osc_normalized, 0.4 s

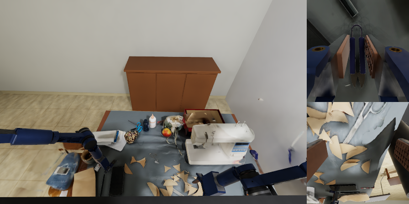R 198 -209 145, 0 34 -94, -100 -1 0, 75. L 359 318 24, 0 -1 -100, 55 84 -1, 18. Base. Camera 21 2 952, 73 0 -69, 0 -100 -1

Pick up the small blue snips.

[0.000, 0.000, 0.000, 0.000, 0.000, 0.000, -1.00, -0.056, -0.128, 0.288, -0.006, -0.018, -0.110, 0.85, 0.000, 0.000, 0.000]
